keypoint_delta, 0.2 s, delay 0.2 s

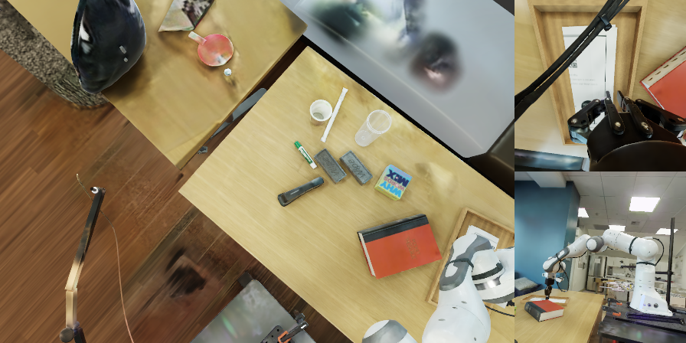R 695 1307 -46, 0 100 0, -89 0 45, 22. Camera 1341, 0 98 20, 100 0 0

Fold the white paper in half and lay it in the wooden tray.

R499429499545500478455500524
